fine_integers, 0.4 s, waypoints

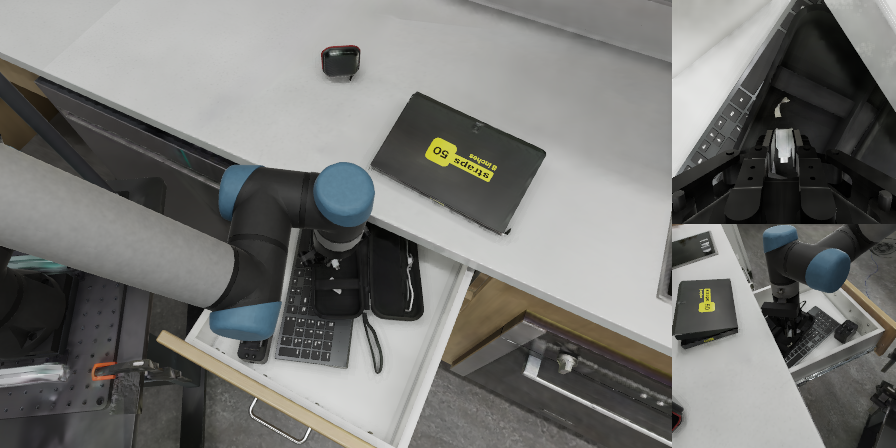R 549 65 -86, -6 12 -99, 92 39 -1, 16. Camera 531 -243 653, 4 45 -89, 100 -8 0
54851,6507,-8640,-16738,-25218,-1030,1603

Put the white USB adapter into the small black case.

54774,5443,4374,-16848,-25266,-1103,308
